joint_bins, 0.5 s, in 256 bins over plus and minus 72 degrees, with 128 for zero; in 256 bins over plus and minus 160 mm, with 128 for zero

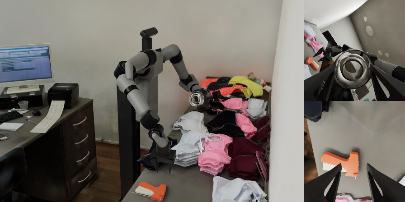R joints -37 88 -55 -74 -11 -34 -50, 343 -550 89, 1 5 -100, 99 16 2, 52. L joints -18 33 -48 -117 95 26 -33, 383 -152 296, -2 -93 38, -43 35 84, 70. Torso joints 699. Base. Camera 746 -1674 849, -36 87 -34, 93 38 0

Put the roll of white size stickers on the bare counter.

119 144 125 126 177 95 111 185 128 128 128 128 128 128 128 168 128 128 128 128
